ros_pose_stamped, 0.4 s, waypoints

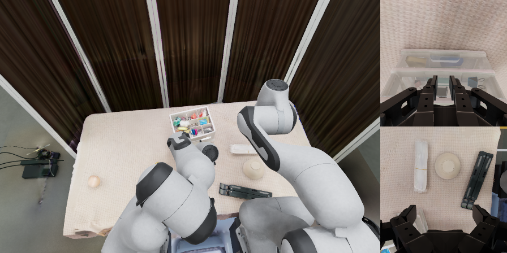R 328 -256 322, 0 2 -100, -100 2 0, 85. L 399 -13 114, 51 10 -85, -20 98 -1, 20. Camera -166 43 1182, 56 -2 -83, -7 -100 -3
right_pose: {position: {x: 0.3279, y: -0.2563, z: 0.3221}, orientation: {x: -0.701, y: 0.713, z: 0.007, w: 0.005}}
right_gripper: {position: 0.0850}
left_pose: {position: {x: 0.3993, y: -0.0134, z: 0.1138}, orientation: {x: -0.098, y: 0.957, z: 0.024, w: 0.270}}
left_gripper: {position: 0.0199}

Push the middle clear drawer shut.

left_pose: {position: {x: 0.4053, y: -0.0119, z: 0.1119}, orientation: {x: -0.087, y: 0.958, z: 0.028, w: 0.271}}
left_gripper: {position: 0.0198}
